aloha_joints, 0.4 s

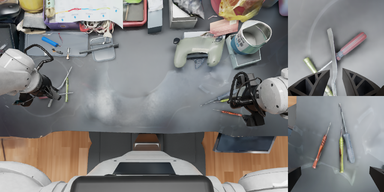R joints -117 34 70 -136 26 25 26, 196 -315 135, 0 0 -100, 99 17 0, 89. L joints 148 41 -90 -114 74 -26 -8, 243 349 55, -6 4 -100, 53 85 0, 27. Camera 142 -6 854, 10 2 -99, 0 -100 -2
[2.591, 0.715, -1.572, -1.991, 1.298, -0.447, -0.146, 0.30, -2.034, 0.589, 1.214, -2.382, 0.450, 0.434, 0.446, 0.99]

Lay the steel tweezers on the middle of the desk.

[2.722, 0.728, -1.635, -1.929, 1.295, -0.408, -0.160, 0.30, -2.034, 0.589, 1.214, -2.382, 0.450, 0.434, 0.446, 0.99]
